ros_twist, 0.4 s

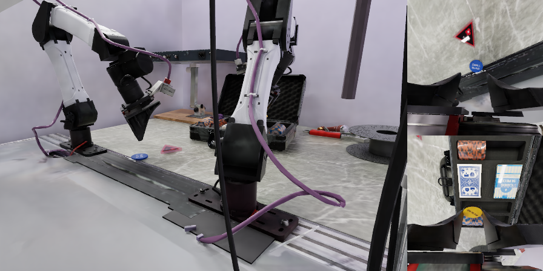R 403 -116 116, -14 51 -85, 97 25 -1, 48. L 76 92 76, 37 -18 -91, -47 -88 -1, 71. Camera -373 -551 264, 73 64 -26, 66 -75 -1

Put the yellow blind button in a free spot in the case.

right_twist: {linear: {x: 0.001, y: -0.002, z: -0.060}, angular: {x: 0.06, y: -0.01, z: 0.00}}
right_gripper: {position: 0.037}
left_twist: {linear: {x: -0.004, y: -0.004, z: -0.042}, angular: {x: -0.01, y: 0.00, z: 0.00}}
left_gripper: {position: 0.071}
